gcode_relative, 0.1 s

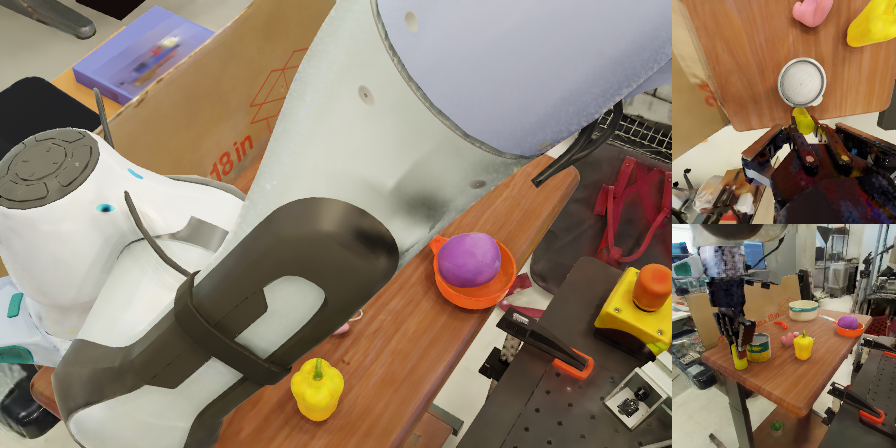R 561 229 48, 0 0 -100, -100 8 0, 30. Camera 218 385 743, 39 -50 -77, -79 -61 0

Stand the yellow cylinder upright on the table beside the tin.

G91 G1 X0.0 Y0.0 Z0.0 A0.0 B0.0 C0.0 S5.4
